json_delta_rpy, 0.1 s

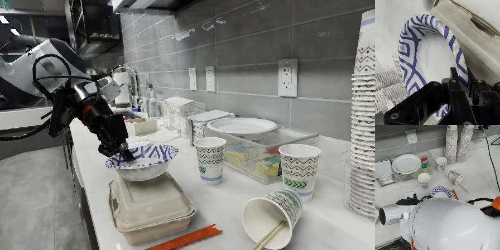R 389 -40 120, 10 -76 -65, -9 64 -76, 14. Camera 151 -544 307, 63 75 -21, 75 -66 -7

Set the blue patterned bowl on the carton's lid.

{"arm": {"position": {"x": 1.0, "y": -0.2, "z": -5.5}, "rotation": {"roll": 0.1, "pitch": -0.1, "yaw": 0.0}, "grip": 0.16}}
